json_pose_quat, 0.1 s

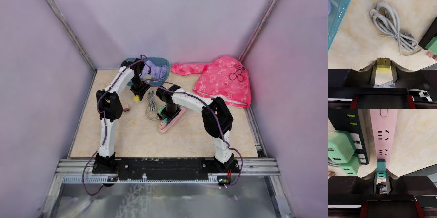R 260 -17 63, 0 -1 -100, -70 -72 0, 27. L 428 168 79, 1 -14 -99, -68 -72 9, 42. Camera -107 -21 856, 49 3 -87, 0 -100 -3
{"right": {"position": [0.260, -0.017, 0.063], "rotation": [0.004, 0.927, -0.375, 0.004], "gripper": 0.027}, "left": {"position": [0.428, 0.168, 0.079], "rotation": [0.062, 0.928, -0.366, 0.032], "gripper": 0.042}}

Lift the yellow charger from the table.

{"right": {"position": [0.262, -0.016, 0.033], "rotation": [0.014, 0.929, -0.371, -0.001], "gripper": 0.012}, "left": {"position": [0.429, 0.167, 0.078], "rotation": [0.060, 0.927, -0.368, 0.036], "gripper": 0.026}}
